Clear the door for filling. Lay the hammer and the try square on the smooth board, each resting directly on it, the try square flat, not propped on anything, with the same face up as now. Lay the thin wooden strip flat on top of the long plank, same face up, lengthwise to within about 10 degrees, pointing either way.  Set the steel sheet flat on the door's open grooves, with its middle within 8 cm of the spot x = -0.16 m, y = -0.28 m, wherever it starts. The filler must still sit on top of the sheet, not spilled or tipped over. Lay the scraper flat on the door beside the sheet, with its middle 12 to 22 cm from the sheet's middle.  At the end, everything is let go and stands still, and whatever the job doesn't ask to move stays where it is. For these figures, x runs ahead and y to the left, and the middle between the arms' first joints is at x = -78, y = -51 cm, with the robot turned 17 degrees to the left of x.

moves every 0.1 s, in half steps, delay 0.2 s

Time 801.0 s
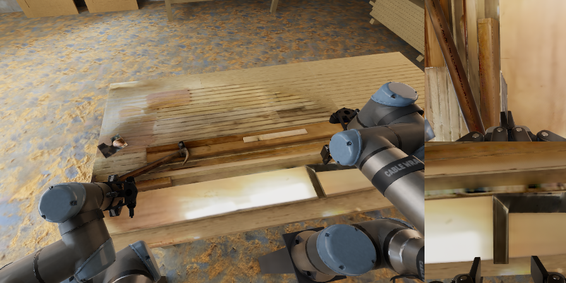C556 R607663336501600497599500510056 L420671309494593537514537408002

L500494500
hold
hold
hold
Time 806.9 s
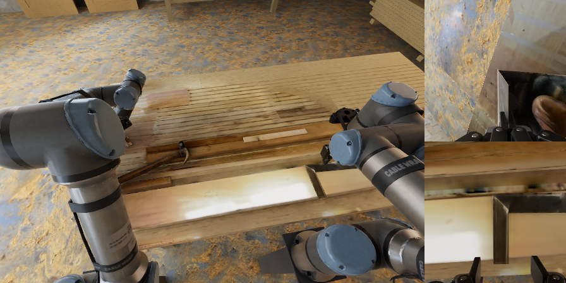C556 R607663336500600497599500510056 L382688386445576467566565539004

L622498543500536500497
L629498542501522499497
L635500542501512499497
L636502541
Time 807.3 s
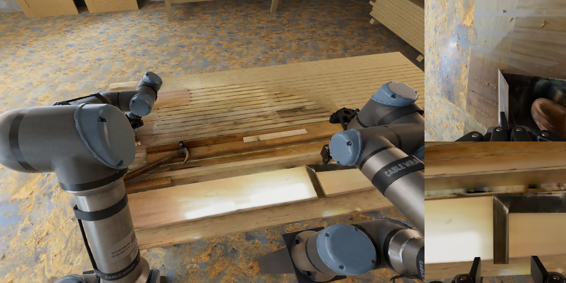C556 R607663336500600497599500510056 L395687391439576479572565524003

L638502542
L638502542
L639502541
L639502541
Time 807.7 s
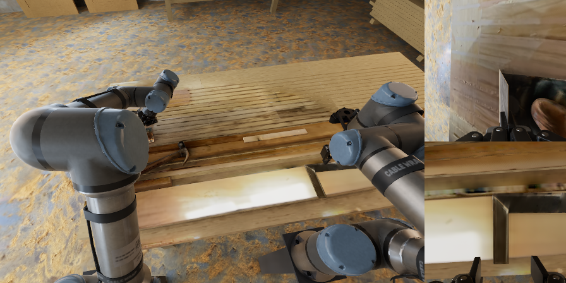C556 R607663336500600497599500510056 L411687396438577481573564523003

L639502541
L639502541
L639502541
L639502541
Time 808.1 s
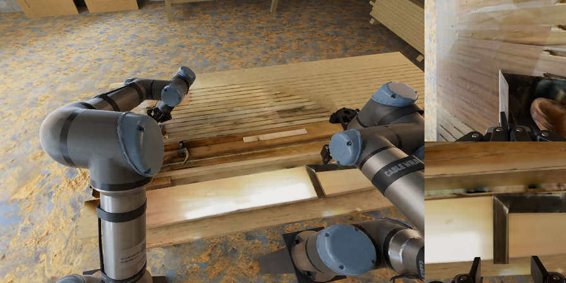C556 R607663336500600497599500510056 L427687402439577481573564523003

L639502541
L638502539
L629502536
L621504533
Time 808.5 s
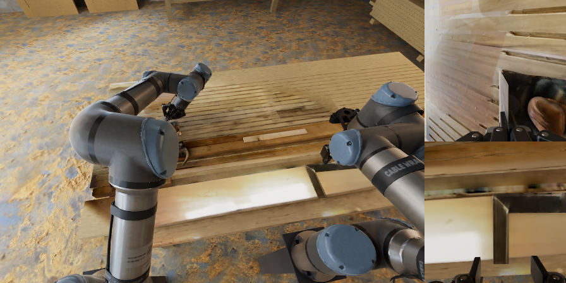C556 R607663336500600497599500510056 L444687407439577481573564523003

L603504529
L586504523
L559502515
L539502509
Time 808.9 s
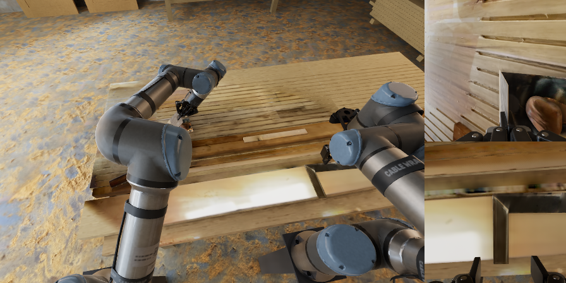C556 R607663336500600497599500510056 L457687411438577481573564523003

L523502503
L513504502
L508504500
L506504500
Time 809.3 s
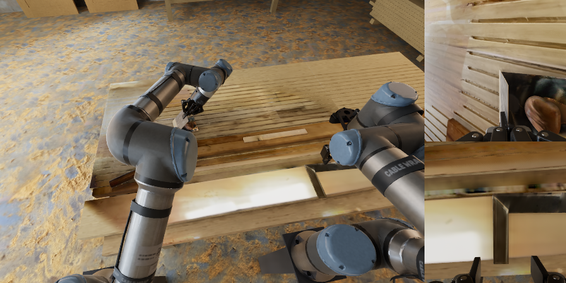C556 R607663336500600497599500510056 L461687412439577481573564523003

L504504499
L503502500
L501502499
hold
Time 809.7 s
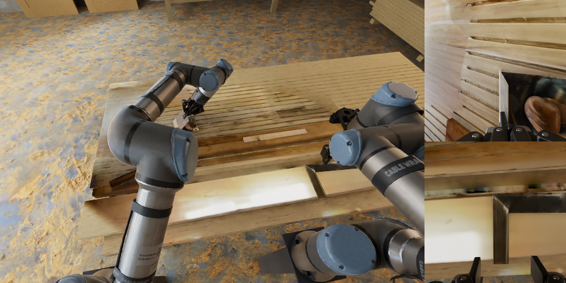C556 R607663336500600497599500510056 L462687412439577481573564523003

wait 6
L492484497
L482466495
L465460501500516503497
L452456508501534507497
L436466520505558511497
L427478528507576516497
L419488534508588517497
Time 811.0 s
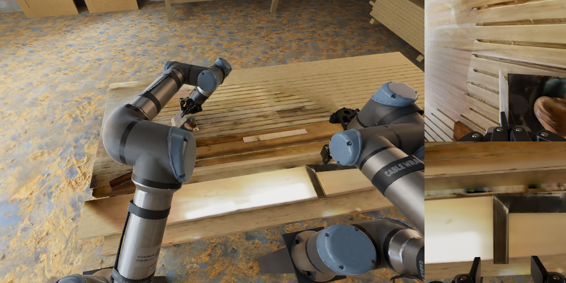C556 R607663336500600497599500510056 L458684413436576486574565516002

L413492537508596520497
L410494537510598521497
L409494535510600521497
L409494535510602521497
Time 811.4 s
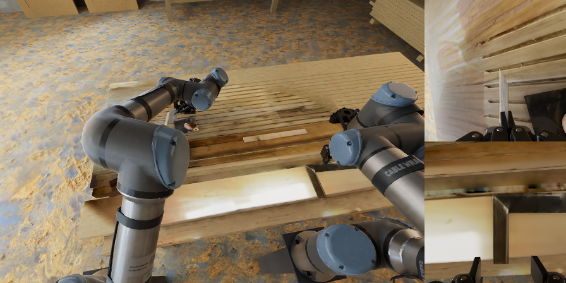C556 R607663336500600497599500510056 L448684418432572514571570491002

L409494535511604523498
L409494535511606523498
L410494537512608524497
L417496532511600523497
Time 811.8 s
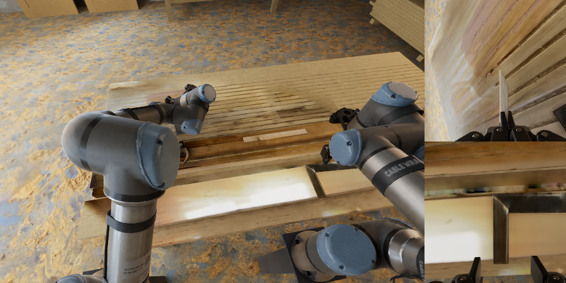C556 R607663336500600497599500510056 L439685422438566542558575468002

L427496528511592523497
L444510520510566519497
L462528512507544513497
L476532507504524507498
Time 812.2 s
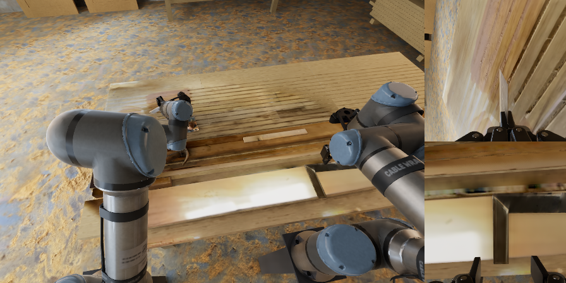C556 R607663336500600497599500510056 L429685427455560566536580452002

L486532503501512504498
L493522501
L497514500
L499512499500500500528
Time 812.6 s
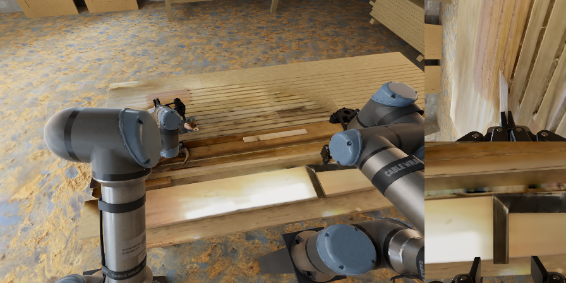C556 R607663336500600497599500510056 L427689427460558571528582450002

L499514499500500500528
L499518499500500500540
L499522499500500500540
L497518500500500500540
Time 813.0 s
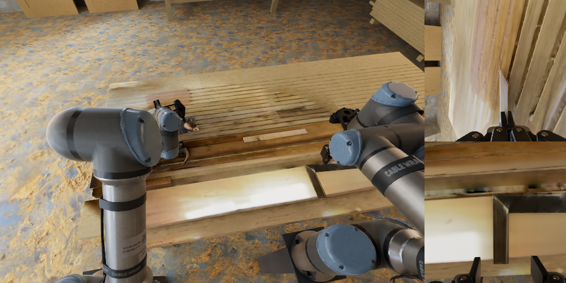C556 R607663336500600497599500510056 L427691427460558571528582449013

L499512501500500500531
L499506501501500499521
L499502501501500499517
L499500501501500499509
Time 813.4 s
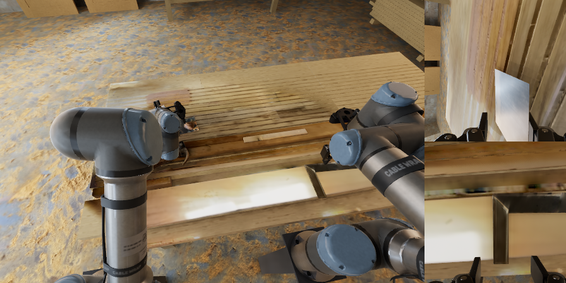C556 R607663336500600497599500510056 L427693427460558571528582449050

hold
hold
hold
L506500486
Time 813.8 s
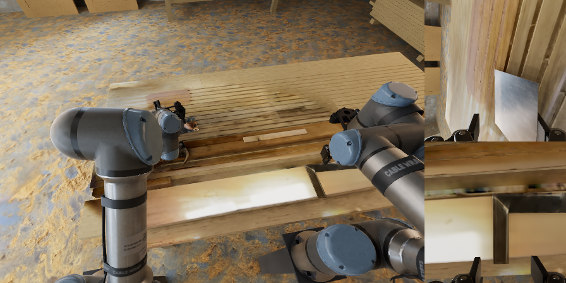C556 R607663336500600497599500510056 L427693427461558572528582450060

L515500472
L522500459
L526496452
L529484450
L529476450
L532450444
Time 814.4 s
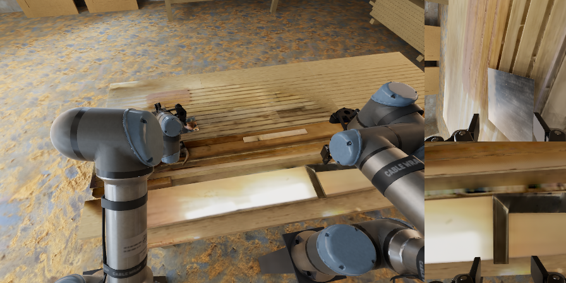C556 R607663336500600497599500510056 L429694423461558571528582450060

L536428440
L544404419497500500494
L550388399496500499494
L553400374473502484494
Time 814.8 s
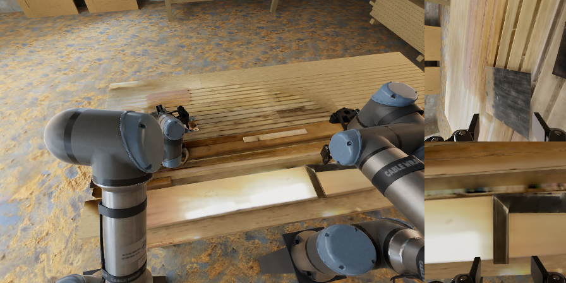C556 R607663336500600497599500510056 L433688416461558571528582450060

L553418357452504471490
L554442337433504459500
L553462321420504452500
L551474311413504448500
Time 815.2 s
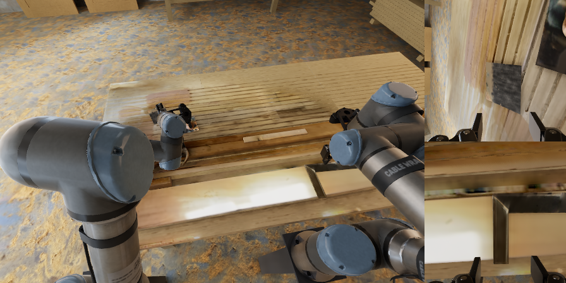C556 R607663336500600497599500510056 L439677402466569564533572439054

L553480304410504445500
L550488316410504445500
L547492330410504445500
L541512355430504456500
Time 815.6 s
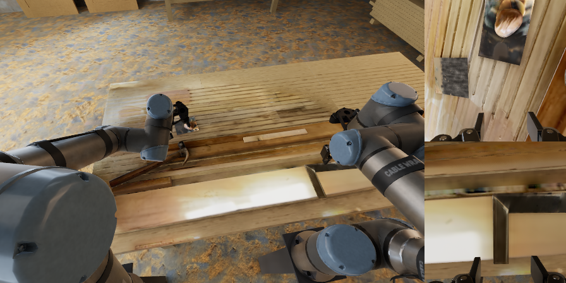C556 R607663336500600497599500510056 L445675380485593534544537418049

L535530375447502468500
L524542413468502478500
L517552442482500487500
L509542466492500494500
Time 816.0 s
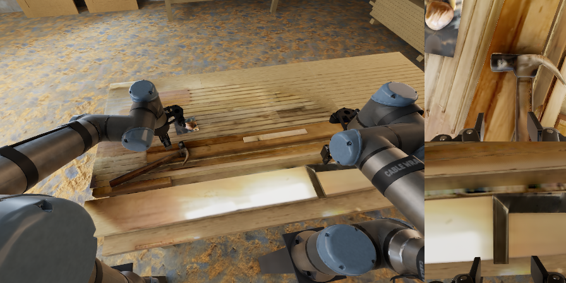C556 R607663336500600497599500510056 L450677363502600507547505412049

L505530482
L503518492
L501510496
L500504497
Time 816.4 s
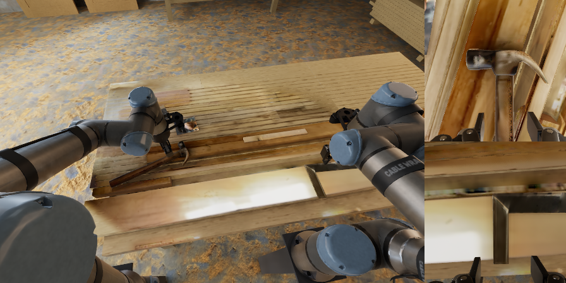C556 R607663336500600497599500510056 L451682359505600503547500412049

hold
hold
hold
hold
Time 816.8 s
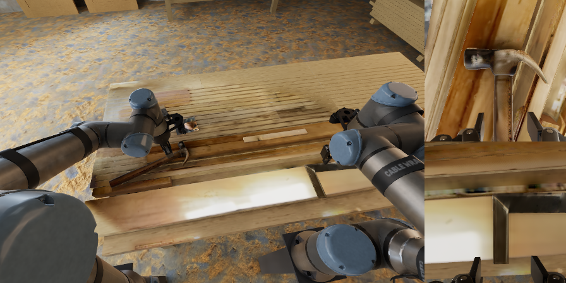C556 R607663336500600497599500510056 L451683359505600503547500412049

hold
L500516503500504500500
L501536504500506500500
L501550504
L501558504
L500554503
L501548501
L500536500
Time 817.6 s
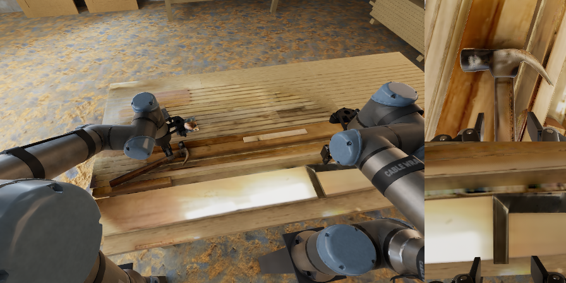C556 R607663336500600497599500510056 L451688359505600503545500410049

L500528500
L500518500
L500512500
L500508500500500500460
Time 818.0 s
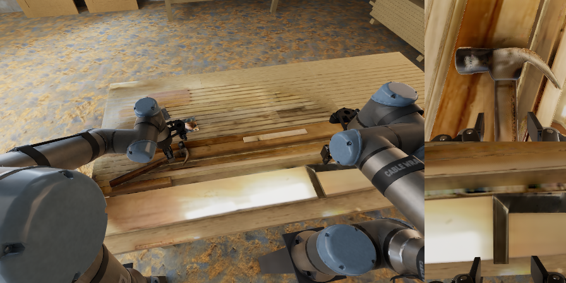C556 R607663336500600497599500510056 L451692359505600503544500410049

L500504500500500500460
L500502500500500500460
hold
L501500501500500500463
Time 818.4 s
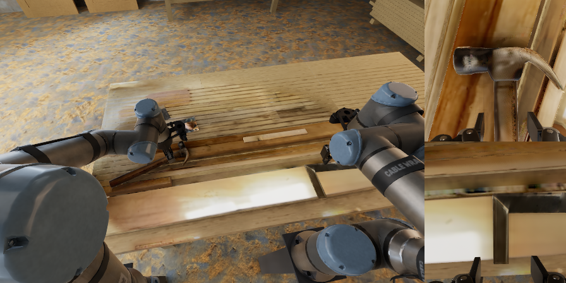C556 R607663336500600497599500510056 L451693359505600503544500410037

L501500501500500500473
L500484500500500500473
L500466500500500500473
L500442500
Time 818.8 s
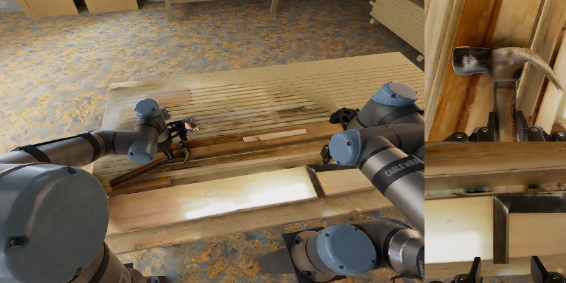C556 R607663336500600497599500510056 L451693359505600503544500410027

L500420503
L500416503
L500418503
L500438503
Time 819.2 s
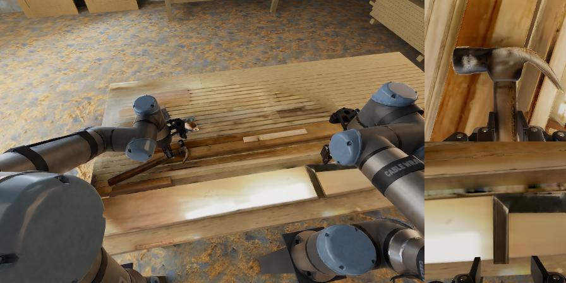C556 R607663336500600497599500510056 L451687359505600502544500410027

L500458503
L500474503
L500484503
L500488503
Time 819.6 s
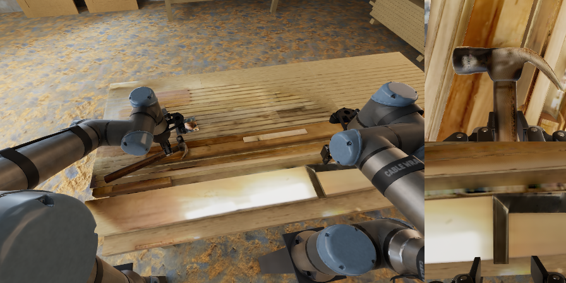C556 R607663336500600497599500510056 L451681359505600502544500410027

L500490503
L500492503
L500496503
hold
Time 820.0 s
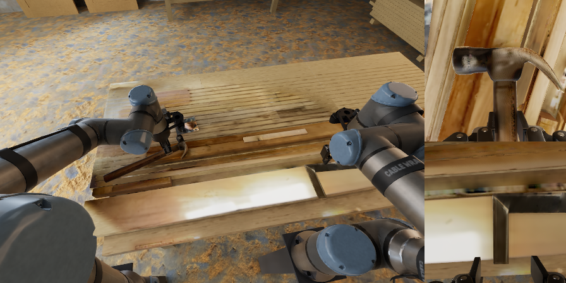C556 R607663336500600497599500510056 L451680359505600502544500410027

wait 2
L506502477497504500490
L514504456497508500490
L526506417496514501490
L536510385493522501490
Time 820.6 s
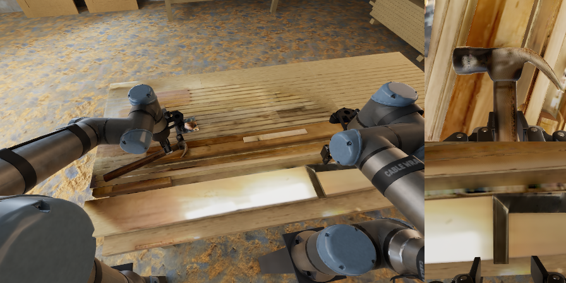C556 R607663336500600497599500510056 L451679359505600503544500410027

L547512349491528503490
L553512324490534504490
L559518307489538505490
L560524297486542505490
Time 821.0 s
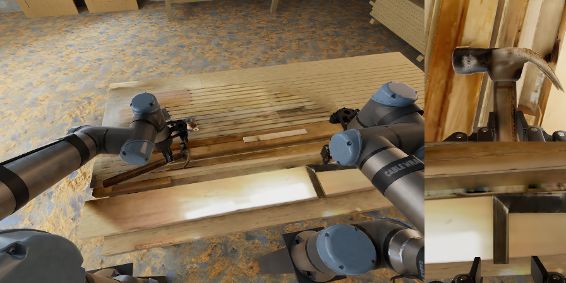C556 R607663336500600497599500510056 L456680344504600500535498406027

L553548321489536505490
L544570347491528503490
L529582394494518503490
L517588434497510500490
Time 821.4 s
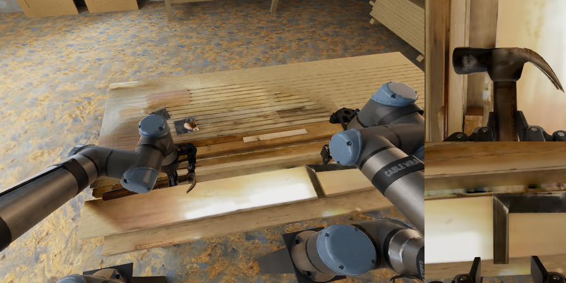C556 R607663336500600497599500510056 L463684322502600494520494402027

L509576463
L505566479
L502550487
L500536492
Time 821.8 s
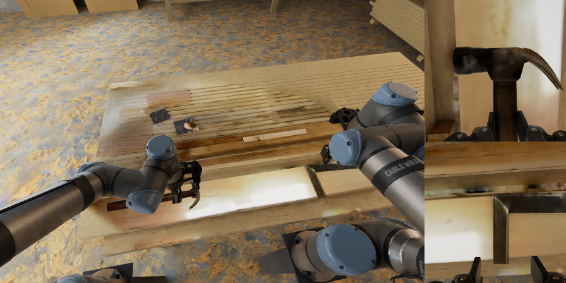C556 R607663336500600497599500510056 L465693314501600494516493401027

L500524494
L500516494
L500510497499500501529
L500508497499500501529
